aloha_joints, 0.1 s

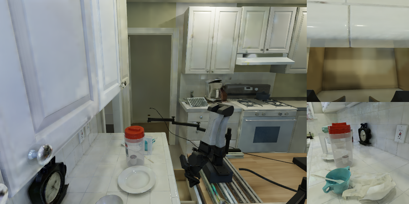R joints 32 86 15 5 21 30, 191 71 144, 51 -11 -85, -6 -99 9, 45. Camera 464 861 871, -6 -96 -26, -100 6 0
[0.564, 1.508, 0.257, 0.094, 0.372, 0.521, 0.60]

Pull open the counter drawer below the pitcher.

[0.559, 1.517, 0.249, 0.063, 0.400, 0.510, 0.60]
